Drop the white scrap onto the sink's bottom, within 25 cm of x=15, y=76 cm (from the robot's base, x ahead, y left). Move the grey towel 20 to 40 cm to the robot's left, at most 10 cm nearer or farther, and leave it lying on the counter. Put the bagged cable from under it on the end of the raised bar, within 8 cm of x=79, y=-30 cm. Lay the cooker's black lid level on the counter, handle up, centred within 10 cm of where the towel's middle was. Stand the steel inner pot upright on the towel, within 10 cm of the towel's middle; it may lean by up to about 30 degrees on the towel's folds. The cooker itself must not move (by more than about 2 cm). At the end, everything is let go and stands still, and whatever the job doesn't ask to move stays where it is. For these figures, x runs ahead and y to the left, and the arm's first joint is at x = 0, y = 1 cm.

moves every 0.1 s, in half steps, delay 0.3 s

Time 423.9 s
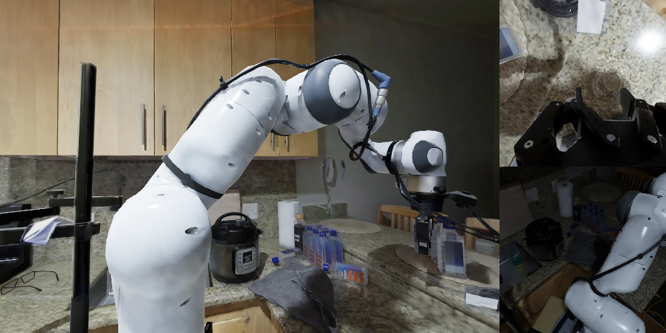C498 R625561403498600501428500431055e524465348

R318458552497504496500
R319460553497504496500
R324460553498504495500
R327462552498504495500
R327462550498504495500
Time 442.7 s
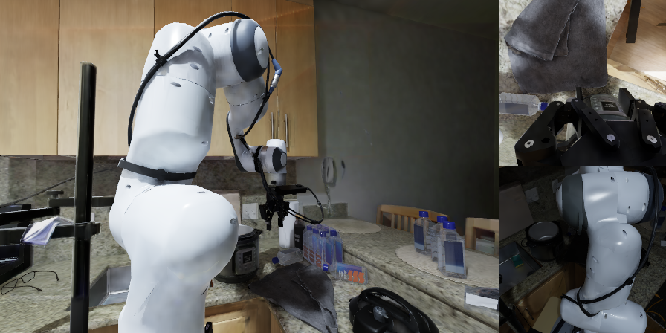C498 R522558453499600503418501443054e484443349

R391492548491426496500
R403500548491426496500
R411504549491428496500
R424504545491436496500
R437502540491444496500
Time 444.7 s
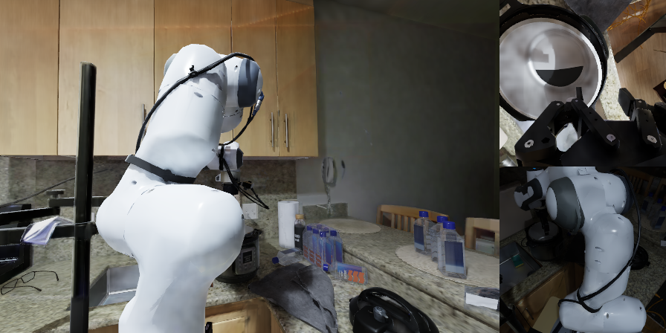C498 R478556474500600500488500401054e482448362

hold
hold
R499514497501502498483
R499528497501502498483
R496546496502500501486
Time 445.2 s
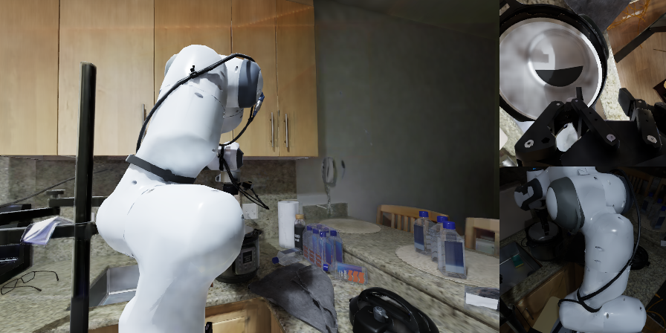C498 R478556474500600499488499401054e482448362

R493560496
R494564499
R496560500
R497556501
R499552502505500498500
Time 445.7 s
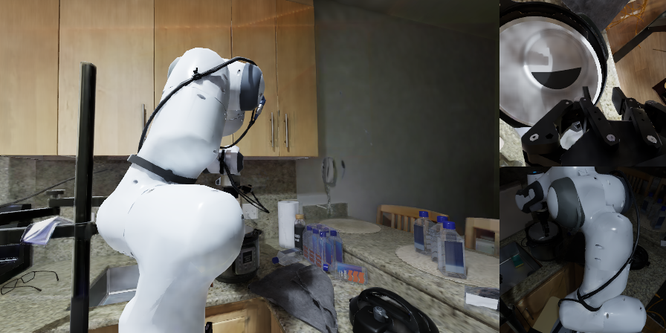C498 R478562473499600498487498401036e483450364

R500548500505500498500
R500544500505500498500
R499540497507500499500
R499536497508500497500
R499526497506500496500
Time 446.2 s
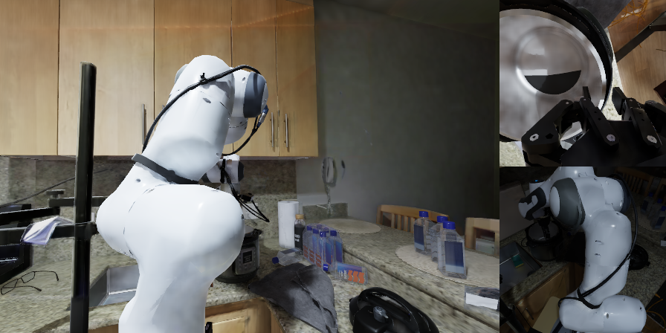C498 R477570472499600497487497401036e485452367

R499516497506500496500
R498510499505500498500
R500508500505500498500
R500508500505500498500
R500508500505500498500
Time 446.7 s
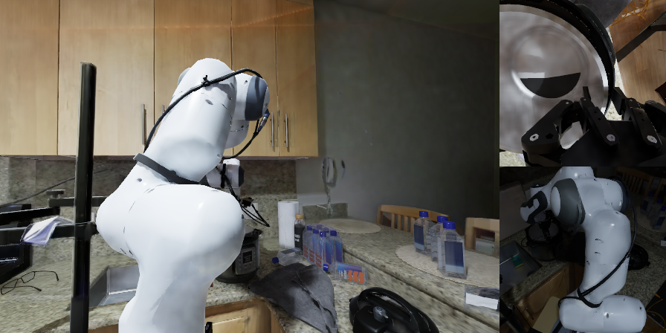C498 R477574472499600497487497401036e486453368

R498506499
hold
R500498496
R501498494
R501498494
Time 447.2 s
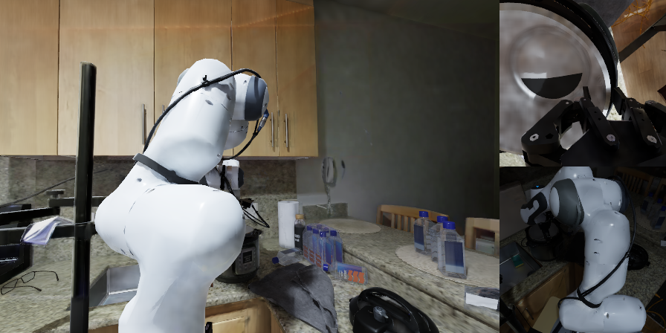C498 R477575473500600499488499401037e486453369

R501498494
R500498496
hold
hold
hold
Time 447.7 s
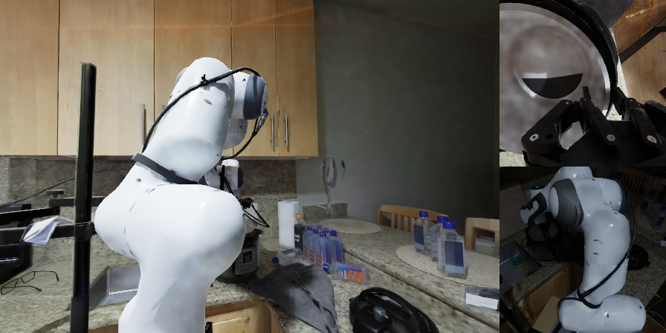C498 R477575472500600500488500401037e485453368

hold
R500498500500500500463
R500498500500500500463
R500500500500500500467
R500500500500500500477
R500502500500500500486
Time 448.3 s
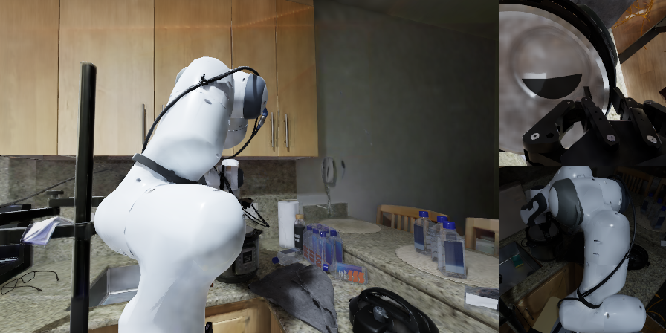C498 R477575472500600500487500401029e485453368

R501502503502500501489
R501502503502500501489
R501502503502500501489
R499490502
R498478499
R499466497
R500454496
R501440494507498499490
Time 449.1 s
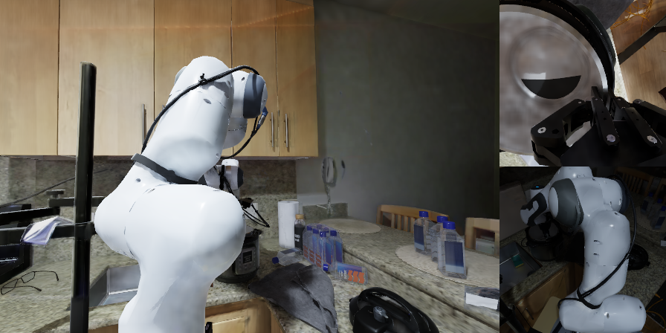C498 R477575472500600500487500401011e485452367

R501426494513498497490
R503412495522496495490
R503402495530496493490
R502402492535496493490
R504404488536496491490
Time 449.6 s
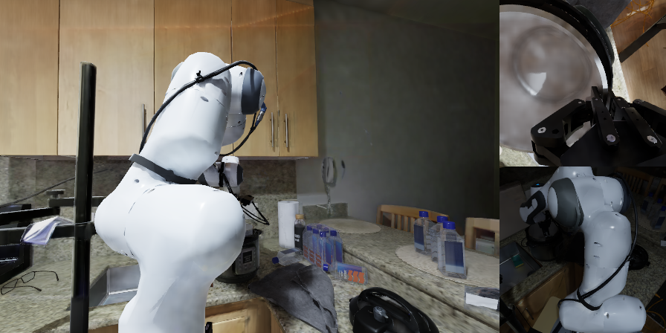C498 R477570472499600503485503401011e483450364

R504406487536496491490
R504408487536496491490
R505406489529496490490
R505402489522496491490
R504398493515496492490
